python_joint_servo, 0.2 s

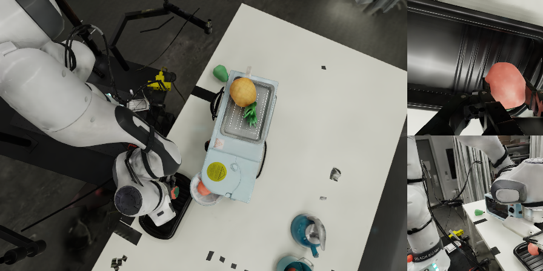R joints -7 6 -24 -150 30 157 -60, 382 -228 64, 14 9 -99, -4 100 8, 40. Camera 497 -180 947, -7 22 -97, 96 29 0
arm.servo_j([-0.128, 0.099, -0.411, -2.616, 0.517, 2.747, -1.044])
arm.gripper.move(0.040)

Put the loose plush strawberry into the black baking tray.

arm.servo_j([-0.129, 0.099, -0.410, -2.616, 0.517, 2.746, -1.046])
arm.gripper.move(0.000)
